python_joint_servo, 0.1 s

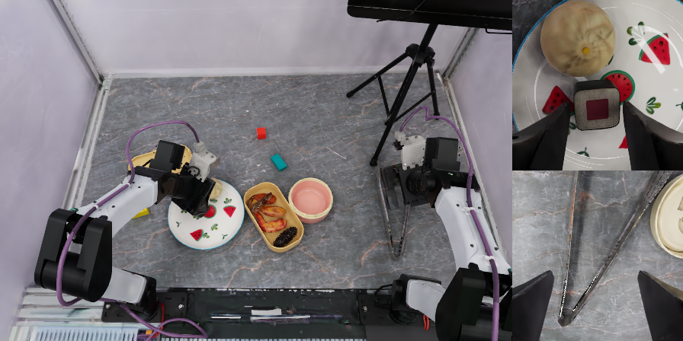R joints -9 66 46 -40 -7 -20, 254 -330 99, 50 5 -87, 22 -97 7, 84. L joints -14 82 42 -25 19 20, 262 193 39, 31 -41 -86, -64 -76 13, 49. Camera -169 7 969, 49 3 -87, 1 -100 -3
right.servo_j([-0.153, 1.160, 0.796, -0.701, -0.122, -0.352])
right.gripper.move(0.084)
left.servo_j([-0.250, 1.431, 0.738, -0.442, 0.325, 0.342])
left.gripper.move(0.049)

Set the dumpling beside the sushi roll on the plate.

left.servo_j([-0.259, 1.390, 0.822, -0.567, 0.305, 0.311])
left.gripper.move(0.048)
